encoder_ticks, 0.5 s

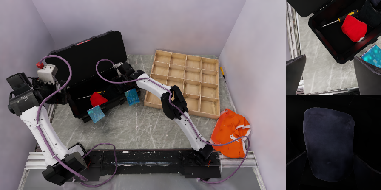R joints 44 144 126 -35 3 4, 442 108 37, 47 39 -79, 63 -77 0, 80. L joints 35 60 79 -68 32 32, 232 377 287, 76 -12 -64, -15 -99 0, 85. Camera -178 11 956, 52 -2 -86, -1 -100 1
2545,3689,3482,1654,2077,2091,80,2449,2735,2942,1276,2416,2411,85

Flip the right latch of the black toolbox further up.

2545,3644,3476,1655,2082,2091,80,2449,2735,2942,1276,2416,2411,86
